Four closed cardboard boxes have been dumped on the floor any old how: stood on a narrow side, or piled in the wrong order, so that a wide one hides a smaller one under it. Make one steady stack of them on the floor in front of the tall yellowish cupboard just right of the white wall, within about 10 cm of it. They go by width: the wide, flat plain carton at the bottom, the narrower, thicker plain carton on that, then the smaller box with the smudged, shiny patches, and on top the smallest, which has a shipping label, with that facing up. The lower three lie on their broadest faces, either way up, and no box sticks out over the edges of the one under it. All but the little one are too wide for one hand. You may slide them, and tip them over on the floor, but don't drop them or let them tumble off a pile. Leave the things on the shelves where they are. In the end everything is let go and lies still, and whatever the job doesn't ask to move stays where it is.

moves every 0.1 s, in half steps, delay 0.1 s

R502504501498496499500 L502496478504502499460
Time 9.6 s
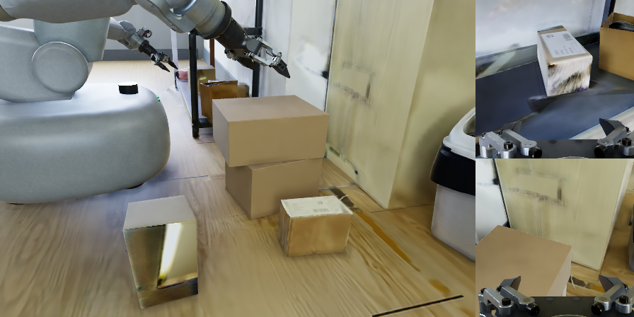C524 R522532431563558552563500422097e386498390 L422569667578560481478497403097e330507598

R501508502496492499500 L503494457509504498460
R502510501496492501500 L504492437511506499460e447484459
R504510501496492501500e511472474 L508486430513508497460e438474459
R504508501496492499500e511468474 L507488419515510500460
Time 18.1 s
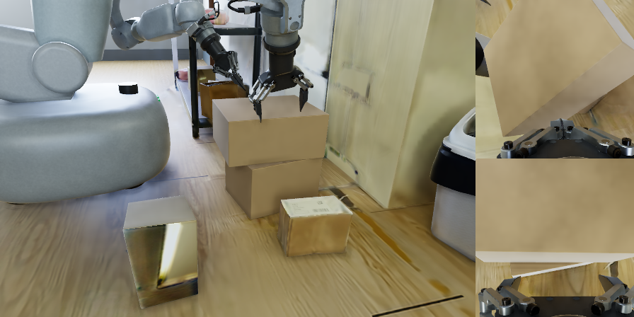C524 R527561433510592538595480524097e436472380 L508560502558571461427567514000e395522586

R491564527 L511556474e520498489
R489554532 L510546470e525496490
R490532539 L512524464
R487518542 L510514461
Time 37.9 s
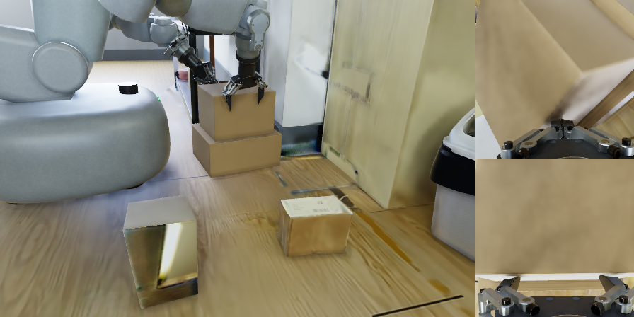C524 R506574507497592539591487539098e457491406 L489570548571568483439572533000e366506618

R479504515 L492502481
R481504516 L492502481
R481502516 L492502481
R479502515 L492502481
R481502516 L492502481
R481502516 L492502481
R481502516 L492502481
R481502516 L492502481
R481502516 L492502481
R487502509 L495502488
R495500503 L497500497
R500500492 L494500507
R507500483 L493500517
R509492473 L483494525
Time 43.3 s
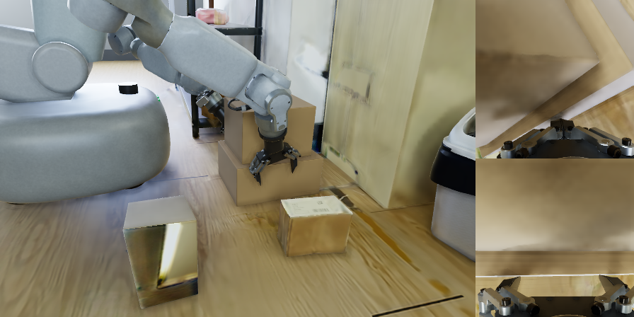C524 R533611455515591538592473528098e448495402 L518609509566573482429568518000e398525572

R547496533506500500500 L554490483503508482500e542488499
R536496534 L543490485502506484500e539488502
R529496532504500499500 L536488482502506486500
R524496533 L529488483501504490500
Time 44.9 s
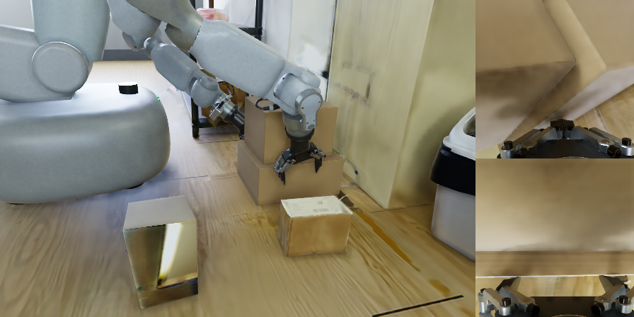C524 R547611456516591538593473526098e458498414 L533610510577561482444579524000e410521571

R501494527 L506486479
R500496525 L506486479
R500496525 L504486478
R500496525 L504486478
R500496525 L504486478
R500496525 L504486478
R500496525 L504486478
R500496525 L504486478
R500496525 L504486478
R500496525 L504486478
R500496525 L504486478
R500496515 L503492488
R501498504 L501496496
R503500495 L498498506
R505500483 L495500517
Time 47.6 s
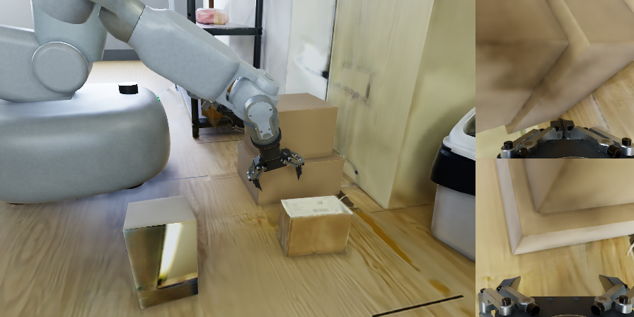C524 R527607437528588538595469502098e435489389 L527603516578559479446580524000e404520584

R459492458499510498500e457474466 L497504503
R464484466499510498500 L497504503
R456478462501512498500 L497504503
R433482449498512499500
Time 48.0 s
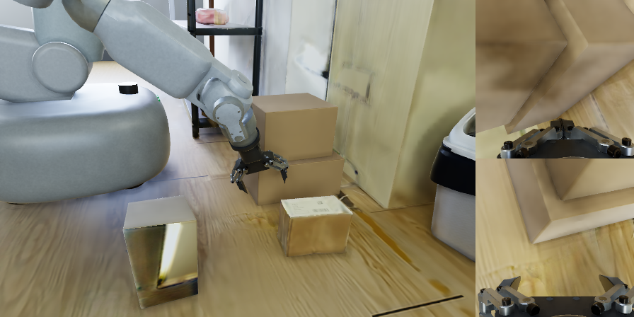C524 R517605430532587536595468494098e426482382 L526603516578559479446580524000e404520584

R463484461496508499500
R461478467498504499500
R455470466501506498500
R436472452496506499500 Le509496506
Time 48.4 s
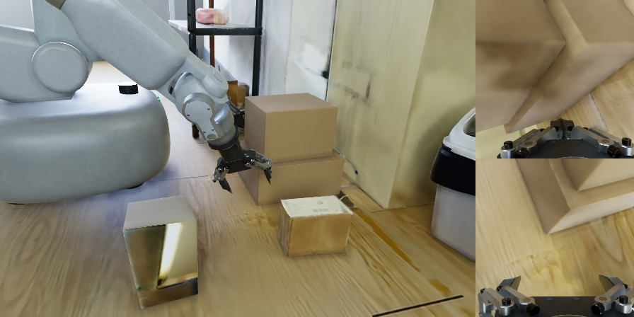C524 R508602424535587535594467487098e422472376 L526603516578559479445580524000e404520584

R461478467 Le509494506
R460474471498502501500 L504496501
R454466469498506499500 L504496501
R440464459496504499500
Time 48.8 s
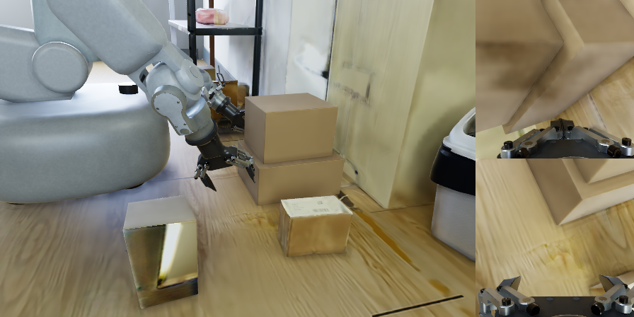C524 R499596419538587533593466483098e423457372 L526604517578559480445580524000e405520585

R456474472
R452476469497500503500
R448470468498504501500
R434468460496502501500
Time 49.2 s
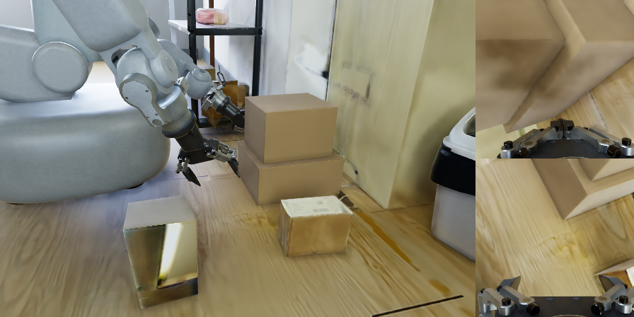C524 R490590414539586533592466479098e429442373 L526604517578559480445580524000e405520585

R450476470
R448480468495502503500e547446525
R447474465498504501500e548446529
R435470462497502503500
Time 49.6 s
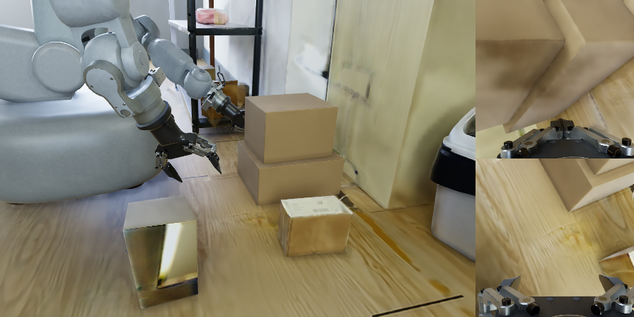C524 R480585409540586532591466477098e437430376 L526604517578559480445580524000e405520585

R457480468
R449484466495504505500
R446480463495506503500
R431480455495506505500
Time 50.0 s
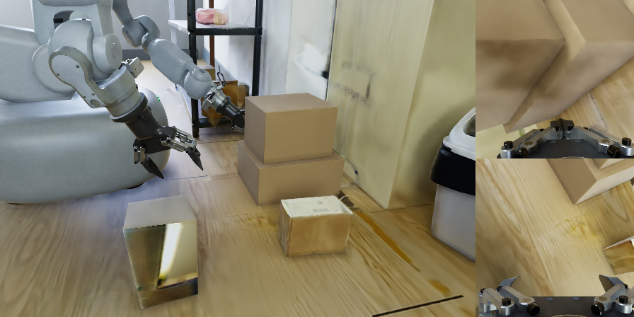C524 R471580403541587529590466474098e442424380 L526603517578559480445580524000e405520585

R453486467495504503500
R453488465495504505500
R446486461495506505500
R433486449492506506500
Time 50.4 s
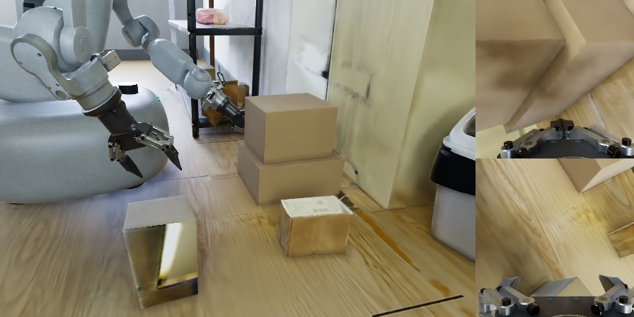C524 R461578397541588525590467471098e445421382 L526603517578559480445580524000e405520585

R453492465495504505500
R455494466493504504500
R449492458493508504500
R433494449492508508500
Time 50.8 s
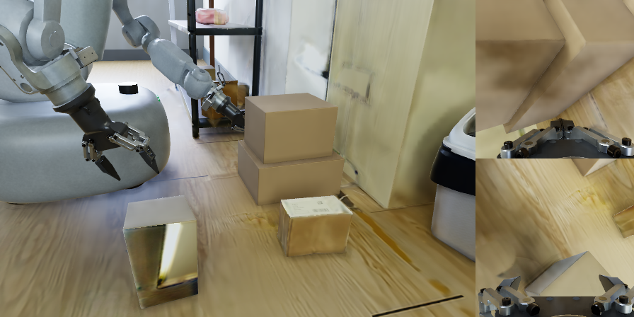C524 R451576390540590520589468467098e446420383 L526603517578559480445580524000e405520585

R454496461492506506500
R458494462493506504500
R456494462493506504500
R449496460492506506500
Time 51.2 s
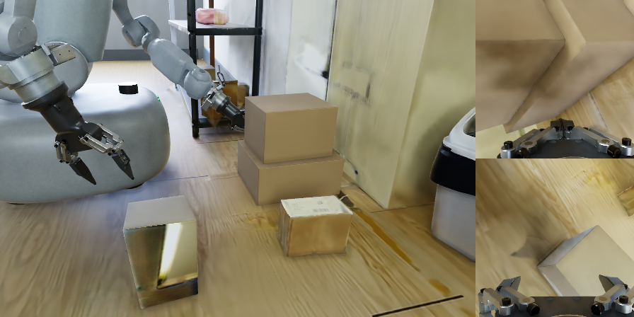C524 R442575382537592514588469464098e447421383 L526603517578559480445580524000e405520585

R461498467495504505500
R468498471495504505500
R476496473495502503500
R480496480496502501500
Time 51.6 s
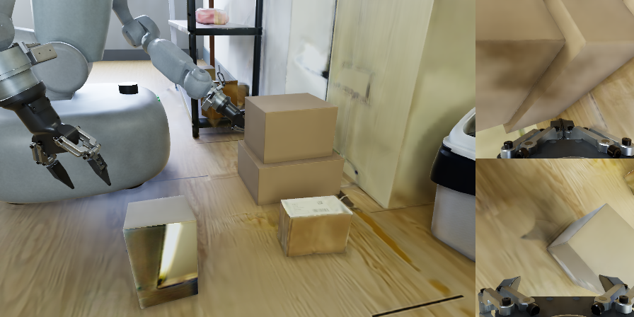C524 R436575378536593510588471462098e446422383 L526603517578559480445580524000e405520585

R482498483
R485500486497500503500
R486498484
R490498483498502501500
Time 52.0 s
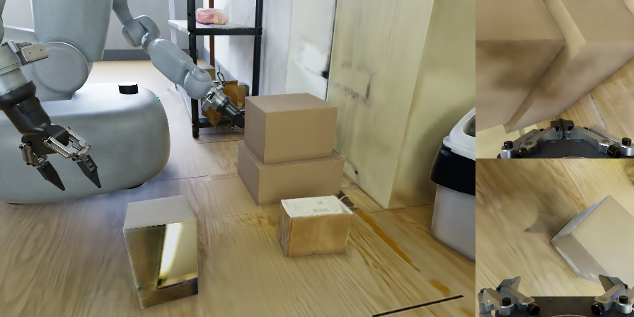C524 R433575376535593509587471461098e446423383 L526603517578559480445580524000e405520585

R488498482
R491498487
R492498490
R498498493
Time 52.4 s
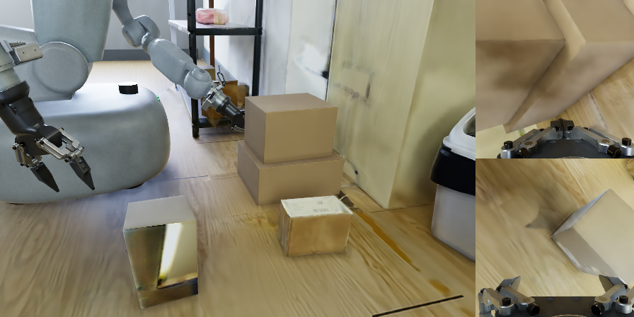C524 R432575374535593508587471460098e446423382 L526603517578559480445580524000e405520585

R500498494
R499498496
R499498496
R499498496
R501500496
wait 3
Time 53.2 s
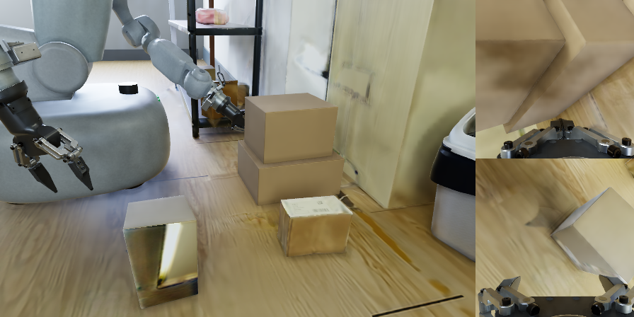C524 R431575374535593508587471460098e446424382 L526603517578559480445580524000e405520585

hold
R504514501
R508528500
R515552504
R521566508
R518548509
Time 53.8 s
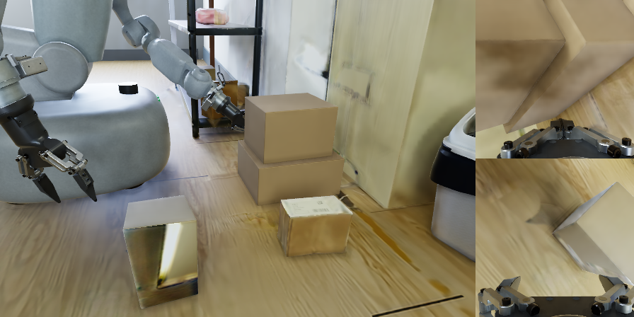C524 R433583374534594507588472461098e442427379 L526603517578559480445580524000e405520585

R519548507
R521562506500500500500
R521548508
R532520513
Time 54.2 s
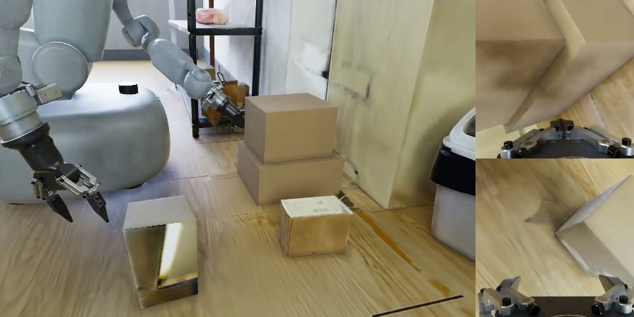C524 R436593375534594508588472461098e437433376 L526603517578559480445580524000e405520585

R542508515
R557490519
R558476522
R557470521
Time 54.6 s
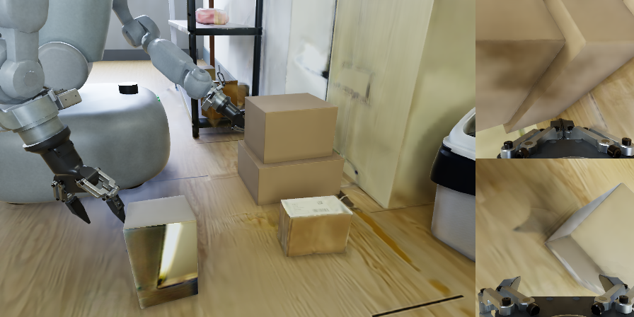C524 R444592377533594507588472461098e438431376 L526603517578559480445580524000e405520585

R560470524
R560474524
R562476525
R562480525
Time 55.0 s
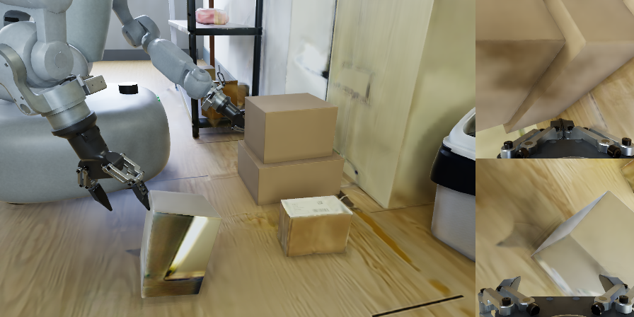C524 R455587380533594507588472461098e441425379 L526603517578559480445580524000e405520585

R564484525
R564488525
R564490525
R566494524
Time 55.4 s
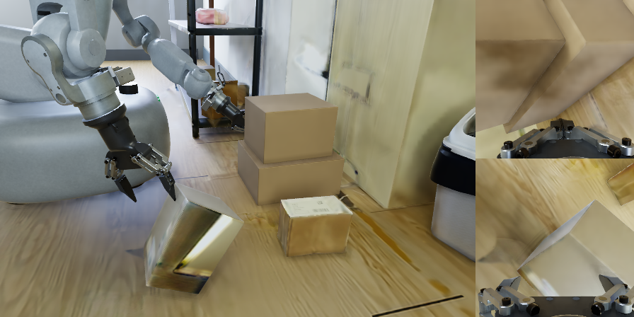C524 R466585384533594507588472461098e442423380 L526603517578559480445580524000e405520585

R567498522
R572500500504492493500
R574502484506484491500
R566504468504486491500
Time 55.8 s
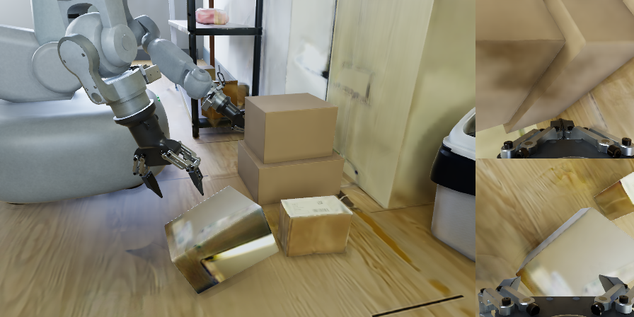C524 R479585385535593512589471466098e440424379 L526603517578559480445580524000e405520585

R567504466504484491500
R563506465506482491500
R566504462506482491500
R563508457505478495500
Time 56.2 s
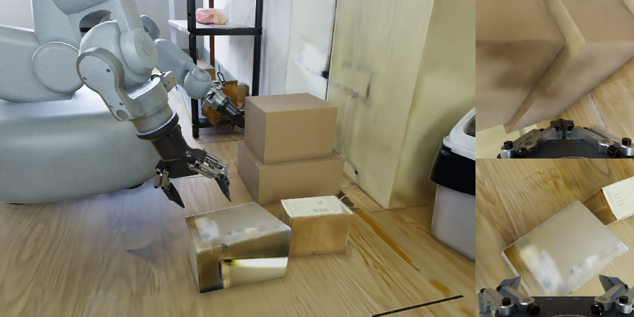C524 R491586379537590521592468477098e436431376 L526603517578559480445580524000e405520585

R564510455505472497500
R552504466503484495500
R547506469499484496500
R535512476498474501500
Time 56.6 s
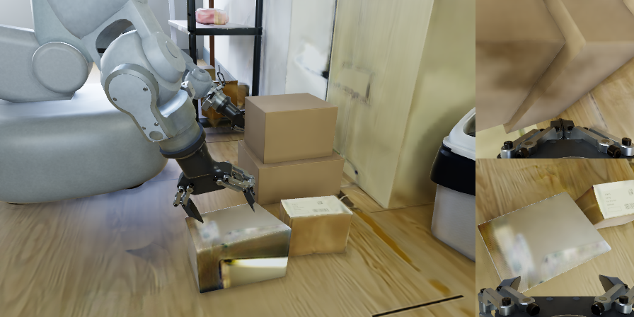C524 R499588372531591528595469495098e428445372 L526603517578559480445580524000e405520585

R541506480501484498500
R531510483498486501500
R522514487492480506500
R525510492493486502500
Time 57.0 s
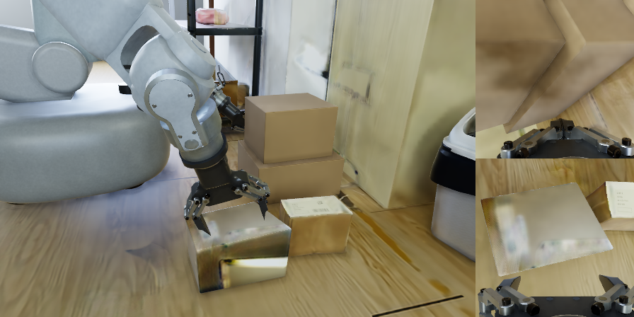C524 R504589367524593528595472511098e423459372 L526603517578559480445580524000e405520585

R518512494493486504500
R510514494492486506500
R515510498495488505500
R509512498492486506500
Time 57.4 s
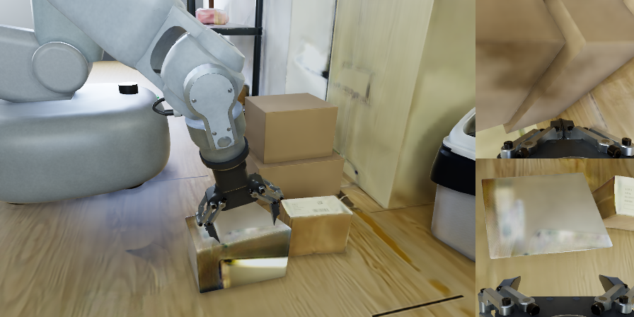C524 R507591365518595525595477522098e425467375 L526603517578559480445580524000e405520585

R508508502495492503500
R508508502497492503500
R505510495495488505500
R510508503498492501500
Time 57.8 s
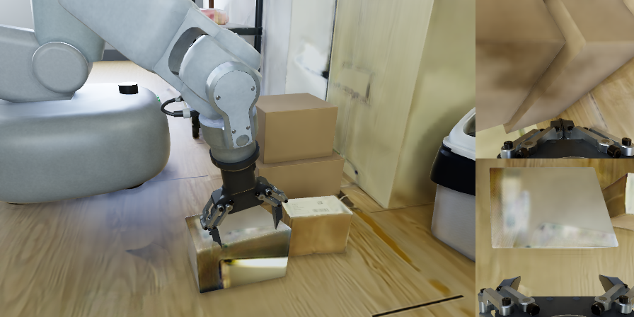C524 R508592364513597521593481531098e427470376 L526603517578559480445580524000e405520585

R503506505
R499504504
hold
R501502504
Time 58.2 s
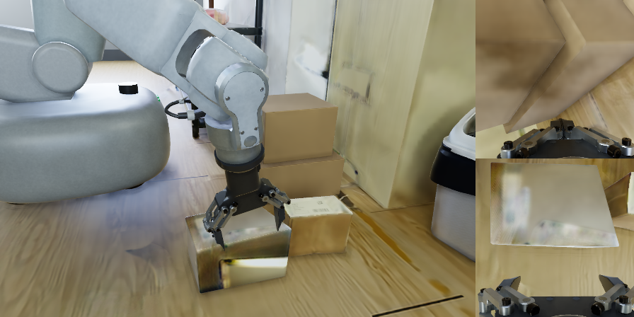C524 R509593364512597521593481531098e428472377 L526603517578559480445580524000e405520585

R501502504
R501500504
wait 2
R499524502 L488498497499500504500
R498548501 L477494494498502508500
R492568508501498502500 L466490489496504509500
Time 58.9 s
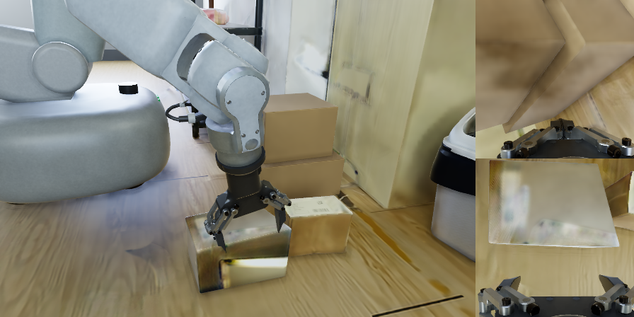C524 R509597364513597521593481532098e429475379 L524603517576561479443579524000e404519587

R491572512 L462488486493506511500
R491560525 L449484482490506514500
R487550532 L442478483490506516500
R484528545504500499500 L438478477489506518500
